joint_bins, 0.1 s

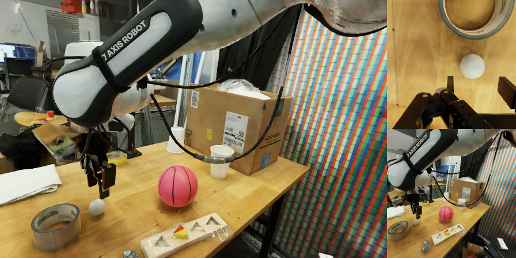R joints 8 23 11 -106 -9 130 109, 609 198 77, 2 -3 -100, 100 9 2, 56. Camera 139 362 404, 66 -69 -30, -69 -71 10

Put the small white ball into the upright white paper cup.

128 128 128 128 128 128 128 174
